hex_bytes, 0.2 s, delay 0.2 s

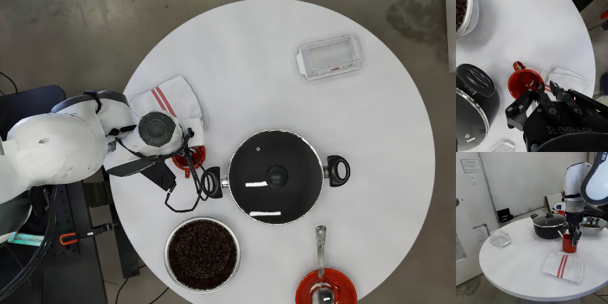R -136 1302 114, -1 100 -1, -81 -1 58, 23. Camera 1386, 1 100 7, 100 -1 0

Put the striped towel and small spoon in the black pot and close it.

7FB7FF7FE8008008008D0
